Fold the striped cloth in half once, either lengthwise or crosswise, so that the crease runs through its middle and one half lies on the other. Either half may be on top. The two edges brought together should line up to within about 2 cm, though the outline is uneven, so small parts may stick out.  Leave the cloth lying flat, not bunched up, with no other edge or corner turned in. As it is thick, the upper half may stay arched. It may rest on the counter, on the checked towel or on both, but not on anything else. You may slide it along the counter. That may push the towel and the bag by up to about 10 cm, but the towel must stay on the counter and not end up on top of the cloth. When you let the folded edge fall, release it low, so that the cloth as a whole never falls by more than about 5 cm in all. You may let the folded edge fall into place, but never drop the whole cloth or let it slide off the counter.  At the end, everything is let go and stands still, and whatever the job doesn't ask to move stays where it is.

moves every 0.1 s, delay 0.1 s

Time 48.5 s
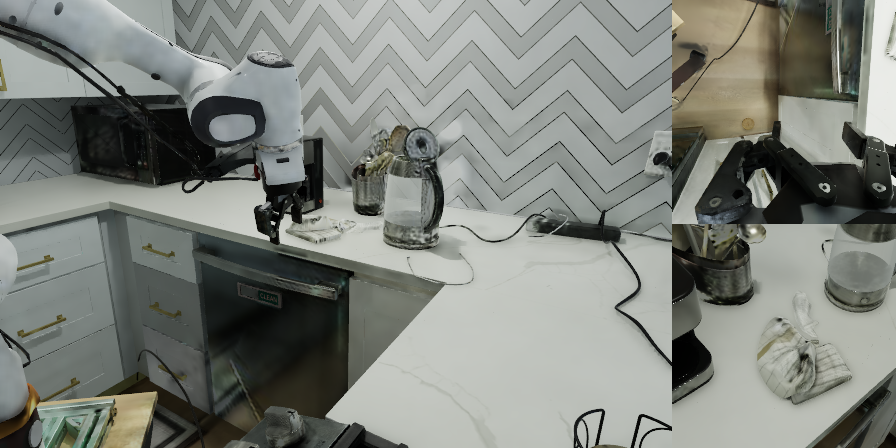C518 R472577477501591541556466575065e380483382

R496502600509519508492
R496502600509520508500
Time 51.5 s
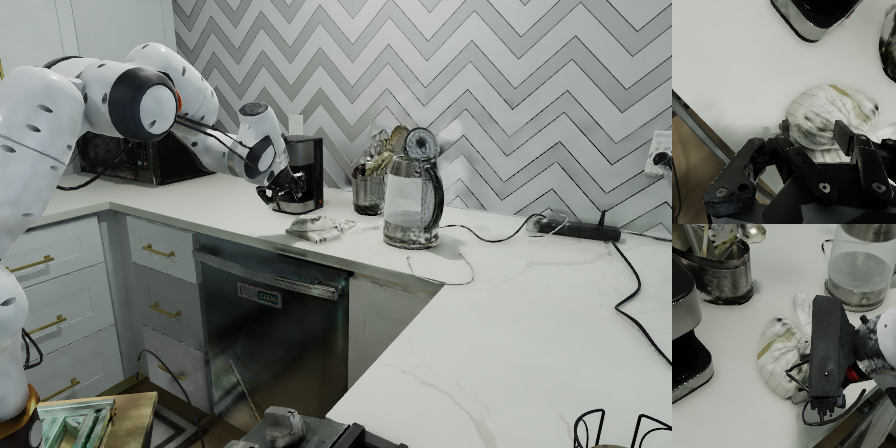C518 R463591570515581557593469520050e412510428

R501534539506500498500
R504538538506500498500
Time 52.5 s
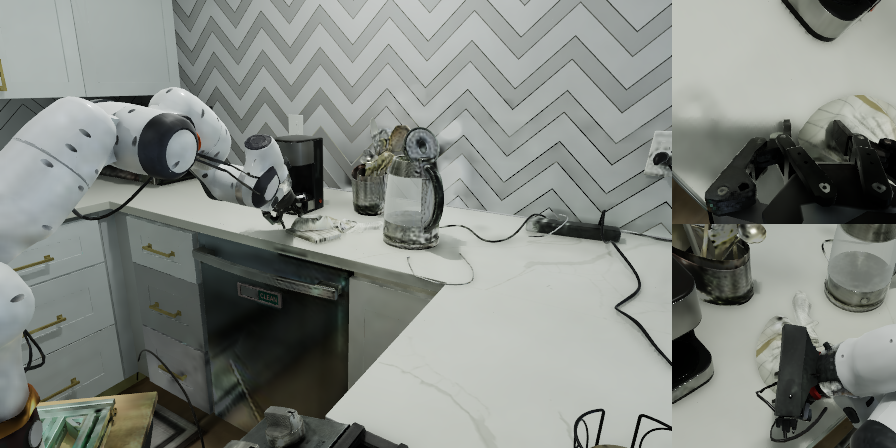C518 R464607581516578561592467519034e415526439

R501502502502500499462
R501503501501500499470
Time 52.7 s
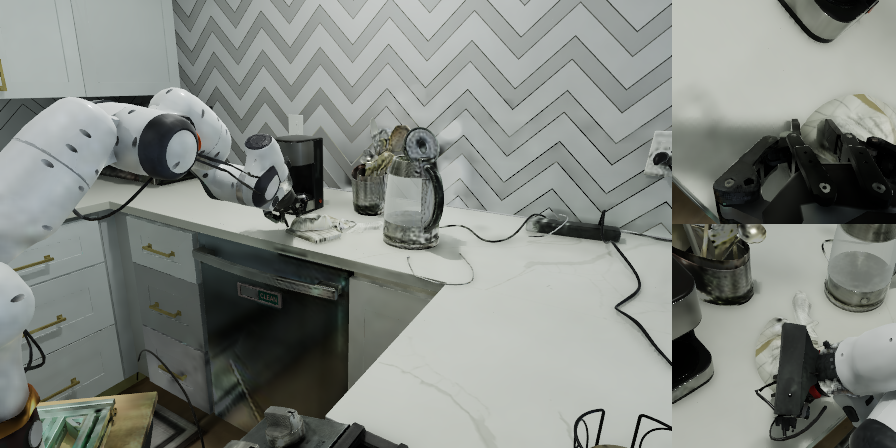C518 R464607582516578561592466519021e415526439

R502504500501500499479
R503504499501500500488
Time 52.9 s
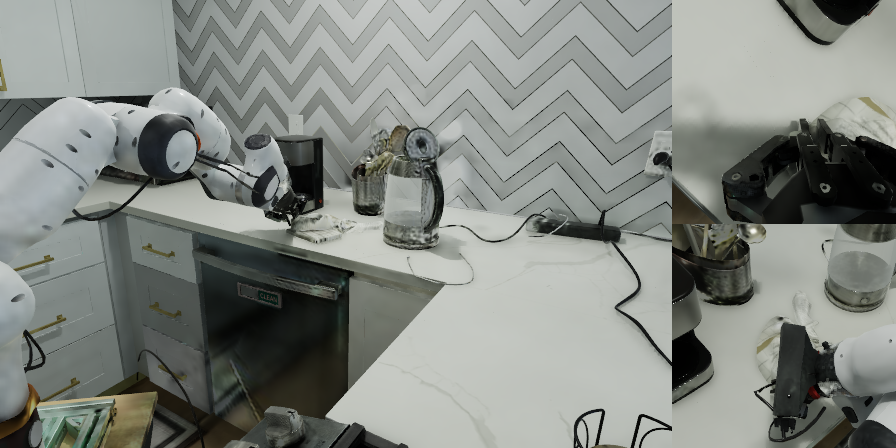C518 R464607582516578561592466519010e415526439

R503503499501500500490
R501502499501500500490
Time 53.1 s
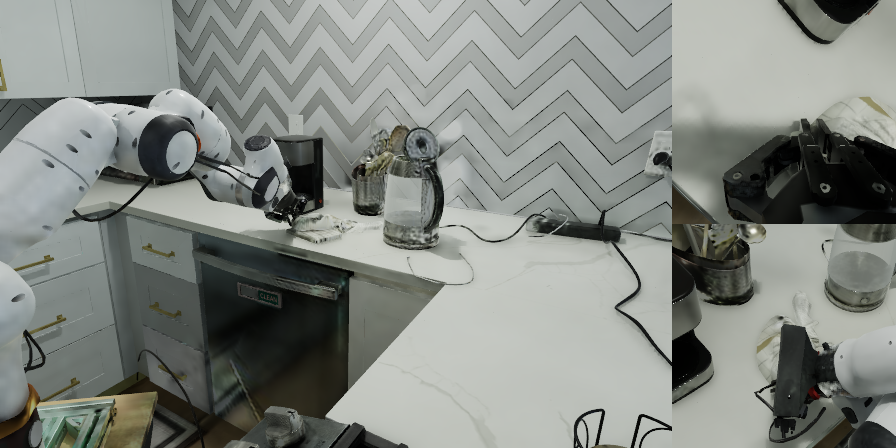C518 R464608582516577562592466518010e415526439

R501501499500500500490
hold
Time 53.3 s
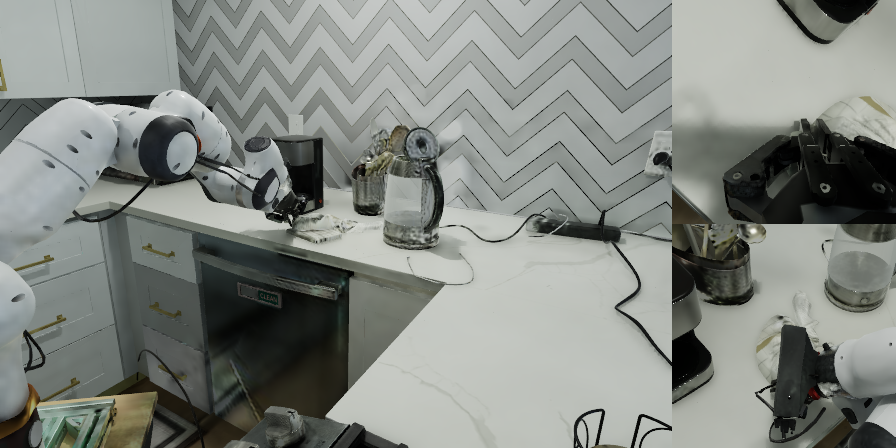C518 R464608582517577562592465518010e415527439

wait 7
R500493499500499503490
R502486499500499505490
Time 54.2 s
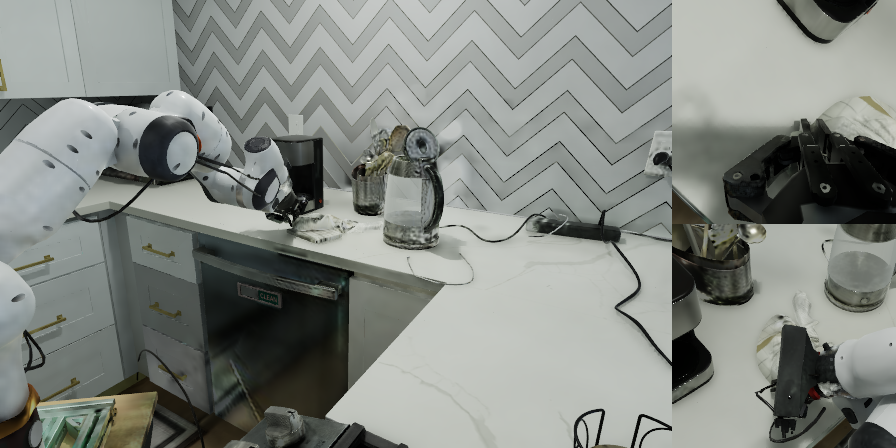C518 R465608582516577562592466518010e415527439

R505468500500499510490
R507451501500498514490
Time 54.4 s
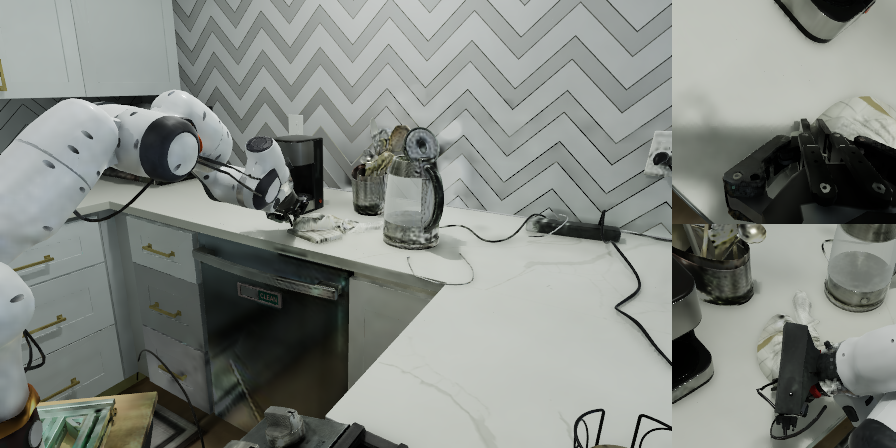C518 R466606582513578562594470518010e417527438

R515437504503497518490
R521429506506496520490
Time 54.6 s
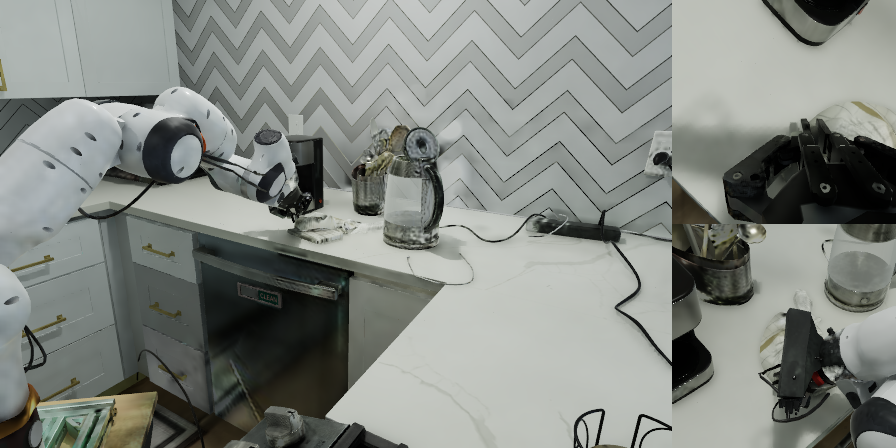C518 R468598582506578562596479518010e419526436

R524428510509496519490
R524430515510497518490
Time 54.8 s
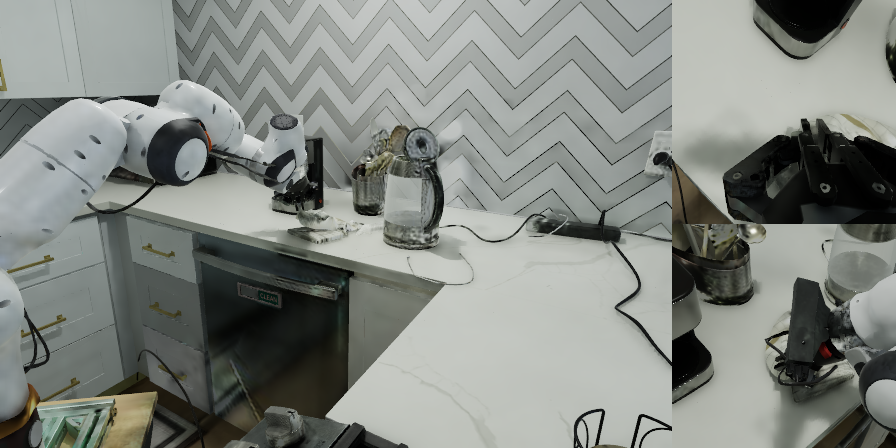C518 R473588581498577564597487518009e423526434

R502446526509498517490
R480462536508498515490
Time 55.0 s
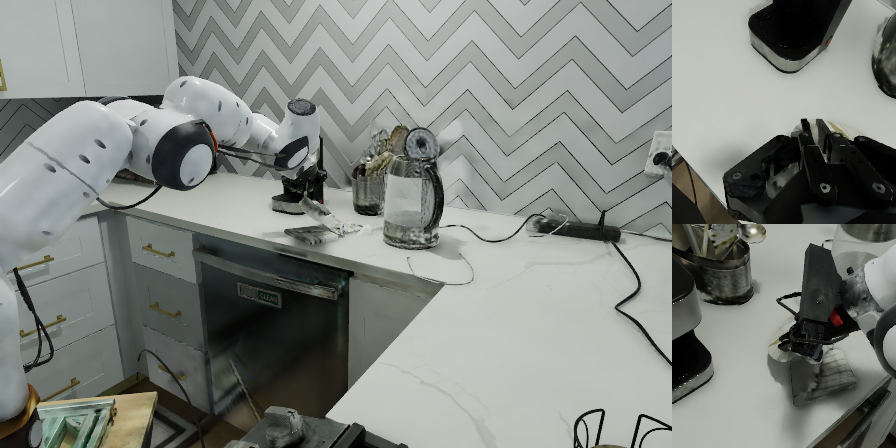C518 R474580583491574566598495519009e424529435

R460479540506500514490
R450489539503503513490
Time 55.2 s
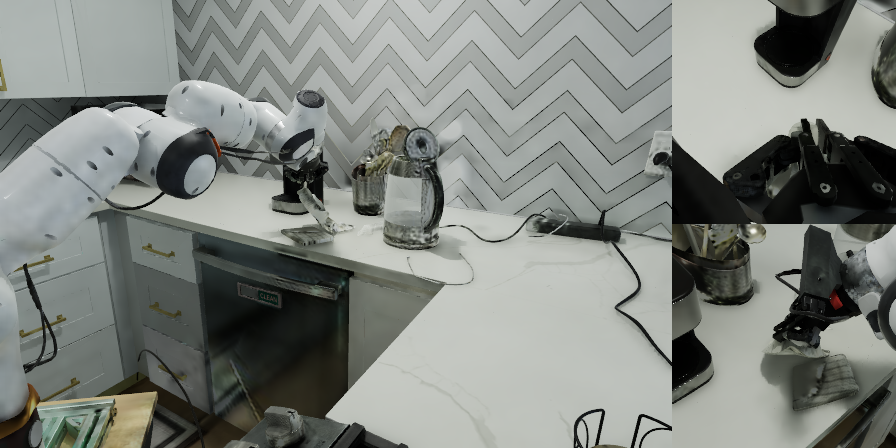C518 R468577588486572568598500520009e423532437

R446495532498510514490
R447496523493517515490
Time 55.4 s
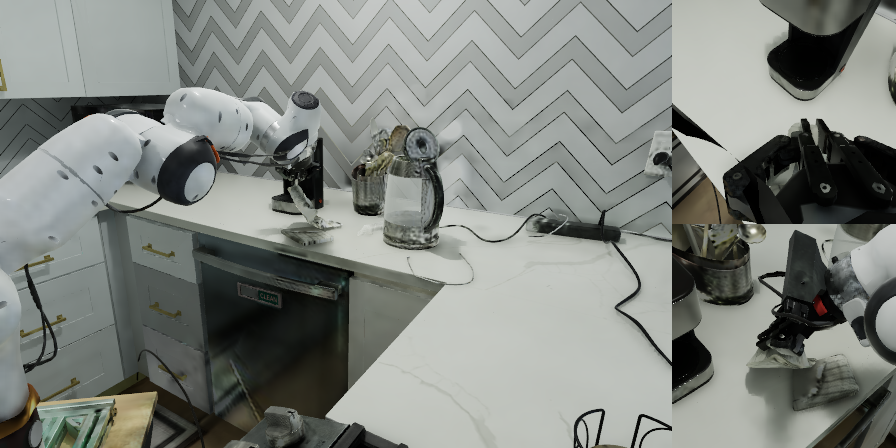C518 R459578592483572567598507517009e420534440

R453496515490520515490
R458495509489521513490
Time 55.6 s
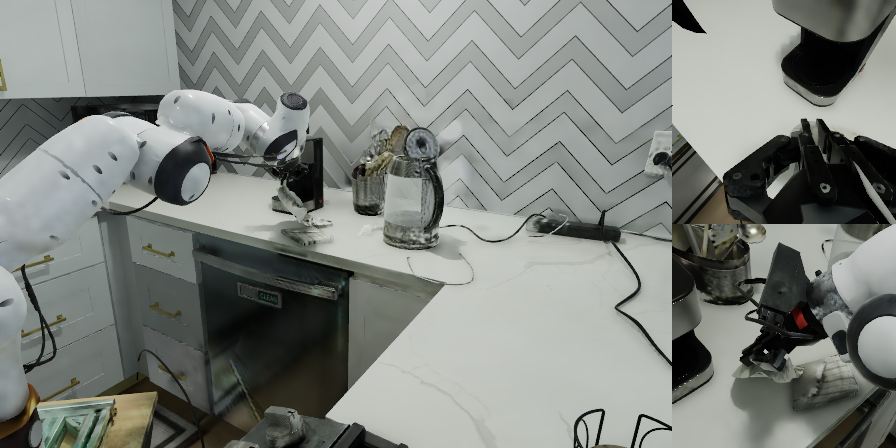C518 R453579595483573566599514510009e417534442

R470493503491518509490
R480492499492514506490
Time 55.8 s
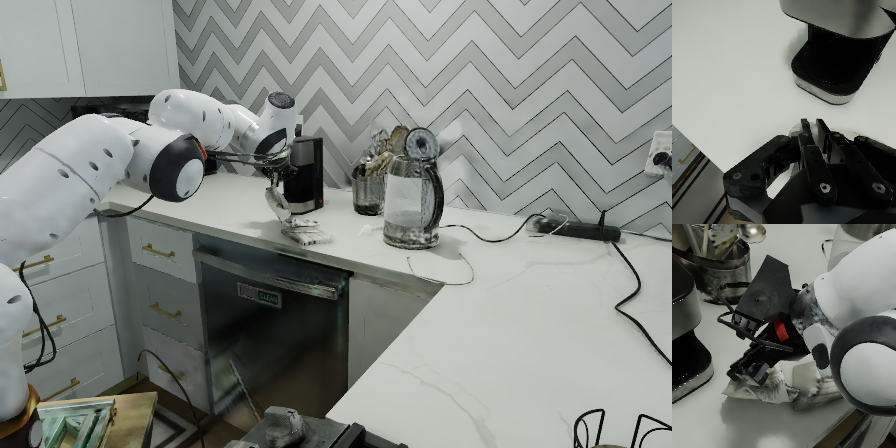C518 R446580597484575564598520501009e414534443

R492491495494510503490
R500492493495506501490e491490499
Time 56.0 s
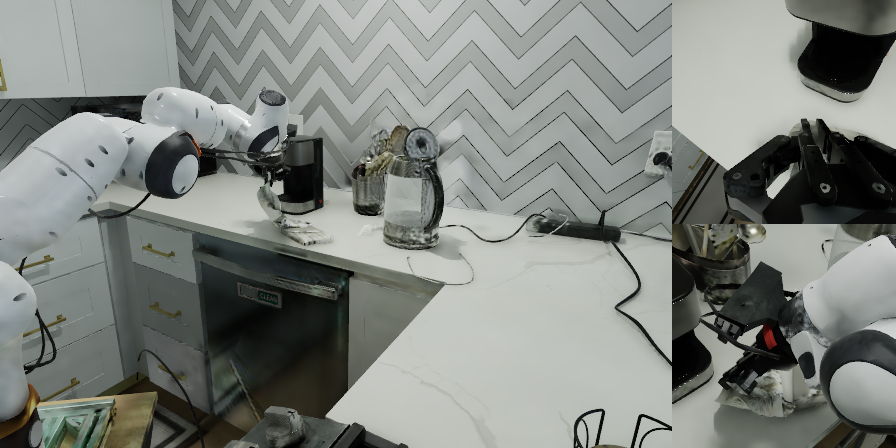C518 R443580597485576563597523496009e412533444

R503492492496504500490
R502491494497503500490
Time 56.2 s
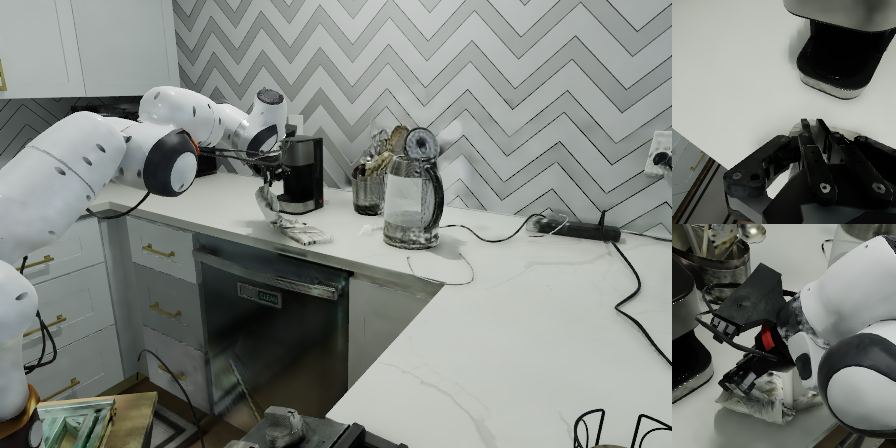C518 R444581596487577562597522494009e411533444

R499489496498503501490
R498489497
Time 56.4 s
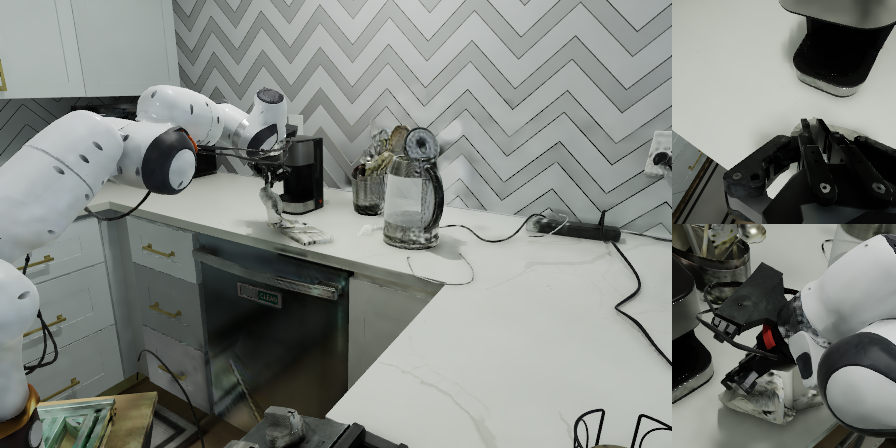C518 R445580596487578562597521493009e411533444

R498490497
R498493498
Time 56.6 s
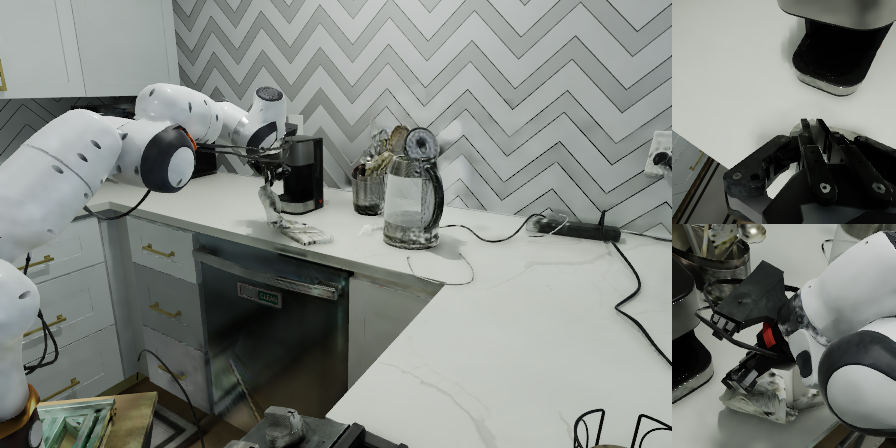C518 R444579596488578561597522492009e411532444

R499497499
hold
